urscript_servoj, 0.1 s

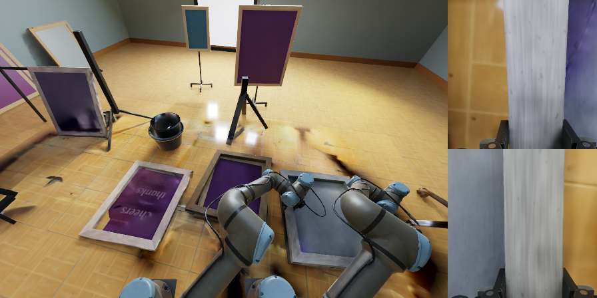R joints -141 -151 -58 -62 90 -46, 405 -940 81, 0 1 -100, -9 -100 -1, 51. L joints -138 -156 -50 -67 89 -41, 455 -484 86, 0 0 -100, -12 -99 0, 51. Camera -59 -42 1145, 70 -2 -71, -1 -100 2
servoj([-2.4543, -2.6390, -1.0201, -1.0881, 1.5699, -0.7982]) # right
rq_move(105) # right
servoj([-2.4110, -2.7147, -0.8667, -1.1630, 1.5605, -0.7222]) # left
rq_move(106) # left

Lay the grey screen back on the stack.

servoj([-2.4531, -2.6345, -1.0231, -1.0857, 1.5689, -0.7971]) # right
rq_move(222) # right
servoj([-2.4107, -2.7117, -0.8656, -1.1629, 1.5598, -0.7221]) # left
rq_move(224) # left
